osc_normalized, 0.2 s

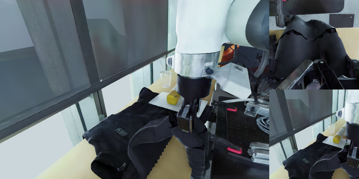R 399 266 176, -1 0 -100, -1 100 0, 34. Camera 341 578 444, 54 -73 -41, -82 -56 -9

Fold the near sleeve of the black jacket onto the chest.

[-0.008, 0.005, 0.079, 0.000, 0.000, 0.000, 1.00]
